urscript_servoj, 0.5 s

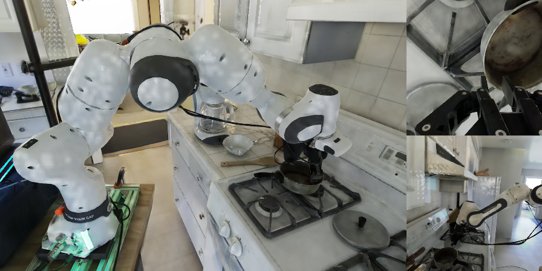R joints -19 37 31 -96 -16 143 31, 734 120 120, 24 16 -96, 20 96 21, 25. Camera 327 -501 617, 2 88 -48, 100 -1 2
servoj([-0.3314, 0.6376, 0.5392, -1.6786, -0.2850, 2.5020, 0.5414])
rq_move(181)

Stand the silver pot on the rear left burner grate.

servoj([-0.3811, 0.5746, 0.5653, -1.8047, -0.2714, 2.5516, 0.4927])
rq_move(174)
